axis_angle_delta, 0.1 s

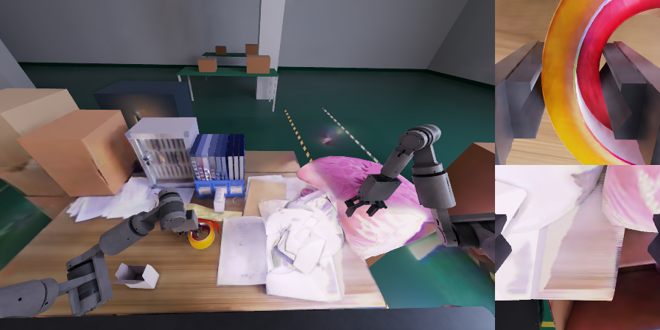R 493 -474 225, -2 1 -100, 2 -100 -1, 74. L 492 228 77, 16 3 -99, 16 -99 0, 27. Base. Camera 103 -2 812, 77 -3 -64, -2 -100 2

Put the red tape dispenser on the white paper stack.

right position: 0.0 0.0 0.0; rotation: 0.38 -0.75 -0.55 0.1
left position: 0.1 0.1 3.4; rotation: -0.74 0.39 -0.55 1.0; gripper: 0.0
base: 0.0 0.0 0.0
